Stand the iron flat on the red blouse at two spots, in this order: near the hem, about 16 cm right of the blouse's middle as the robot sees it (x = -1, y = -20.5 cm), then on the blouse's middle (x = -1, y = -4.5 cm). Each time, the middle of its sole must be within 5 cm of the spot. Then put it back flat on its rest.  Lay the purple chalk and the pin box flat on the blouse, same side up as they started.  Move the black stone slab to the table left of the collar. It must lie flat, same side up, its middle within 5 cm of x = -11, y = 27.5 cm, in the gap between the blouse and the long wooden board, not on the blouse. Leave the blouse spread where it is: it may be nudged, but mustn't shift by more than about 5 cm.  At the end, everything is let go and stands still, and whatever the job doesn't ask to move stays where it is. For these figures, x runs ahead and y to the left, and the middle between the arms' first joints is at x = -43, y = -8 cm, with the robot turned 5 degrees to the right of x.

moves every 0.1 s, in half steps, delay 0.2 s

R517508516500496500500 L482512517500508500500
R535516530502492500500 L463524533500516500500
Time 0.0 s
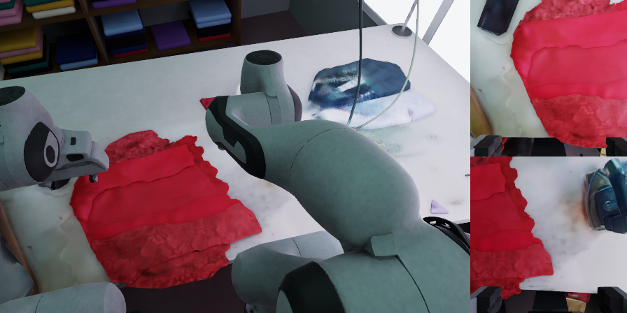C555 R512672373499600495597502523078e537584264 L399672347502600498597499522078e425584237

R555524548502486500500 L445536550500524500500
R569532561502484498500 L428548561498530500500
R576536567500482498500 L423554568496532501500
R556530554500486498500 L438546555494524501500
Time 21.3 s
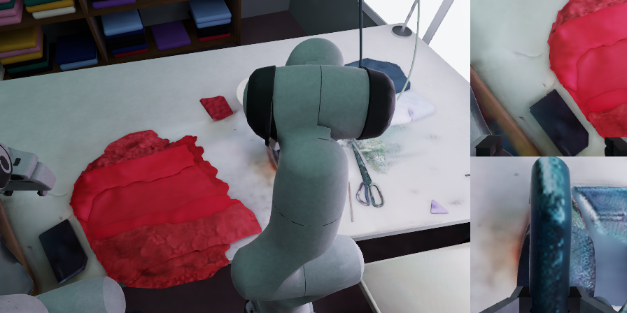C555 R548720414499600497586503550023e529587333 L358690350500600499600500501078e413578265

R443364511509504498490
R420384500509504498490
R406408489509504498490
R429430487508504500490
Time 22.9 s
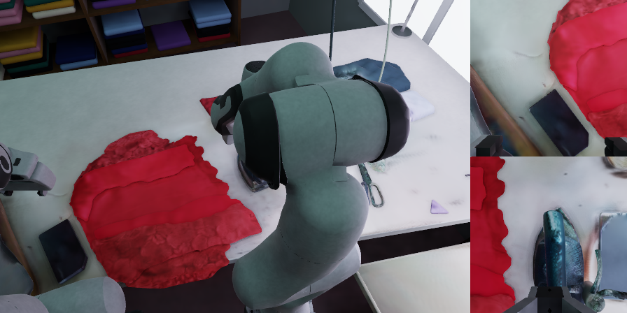C555 R509701406498600500589502545000e526580314 L358690350500600499600500501078e413578265

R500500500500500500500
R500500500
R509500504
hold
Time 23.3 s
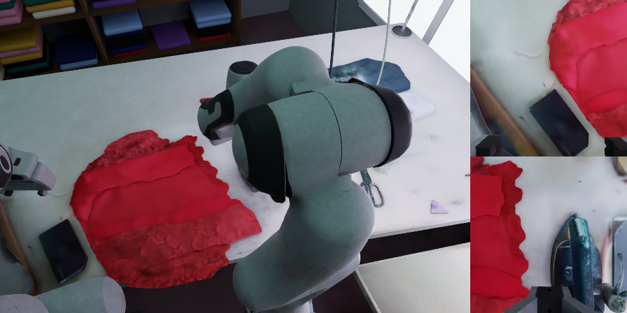C555 R503700404497600500589502545000e526579311 L358690350500600499600500501078e413578265

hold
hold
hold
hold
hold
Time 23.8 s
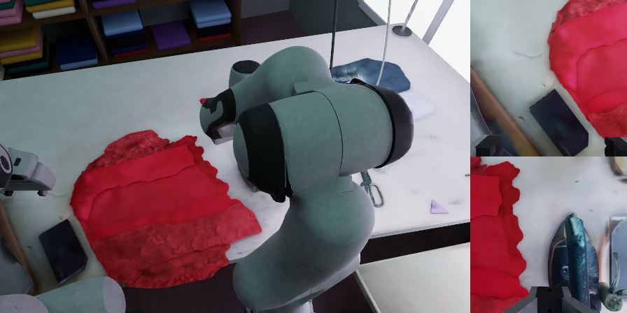C555 R503700404497600500589502545000e526579311 L358691350500600499600500501078e413578265

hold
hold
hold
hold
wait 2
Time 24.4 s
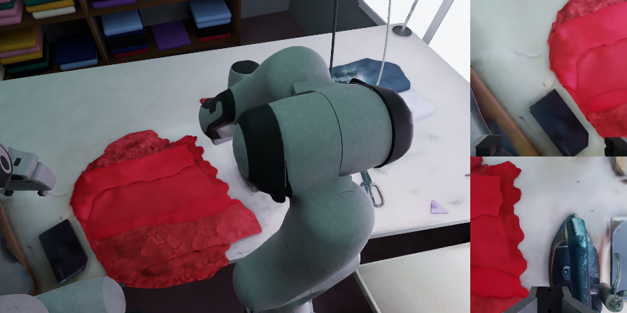C555 R503700404497600500589502545000e526579311 L358691350500600499600500501078e413578265

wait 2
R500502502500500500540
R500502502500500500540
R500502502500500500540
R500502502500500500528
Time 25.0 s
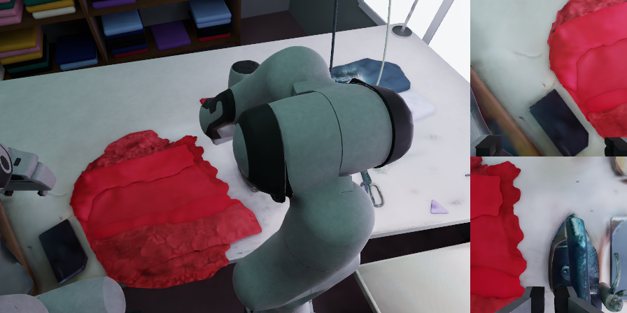C555 R503700404497600500589502545030e526579311 L358691350500600500600500501078e413578265

R500502502500500500512
R500502502500500500507
hold
hold
